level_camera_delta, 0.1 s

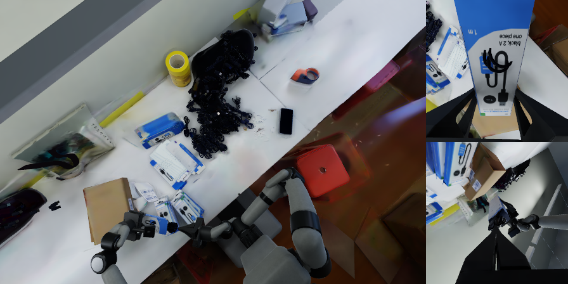R -133 1005 -216, -98 18 12, -21 -62 -76, 0. L -302 1027 -189, 25 97 4, -13 7 -99, 61. Camera 1295, 0 99 15, 100 0 0

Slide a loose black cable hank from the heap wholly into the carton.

R486489467495504507500 L486497469497502498484
